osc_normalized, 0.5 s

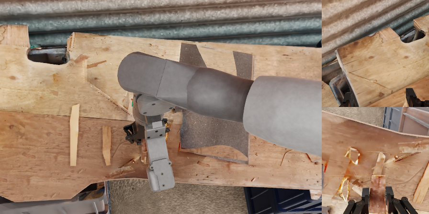R 412 -55 47, -1 -1 -100, -22 98 -1, 22. L 467 411 197, 74 -36 -57, -43 -90 1, 72. Camera 150 -2 845, 38 -10 -92, -4 -99 10

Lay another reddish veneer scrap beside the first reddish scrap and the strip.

[-0.065, 0.159, -0.069, 0.004, 0.005, -0.221, 0.48, 0.000, 0.000, 0.000, 0.000, 0.000, 0.000, -1.00]
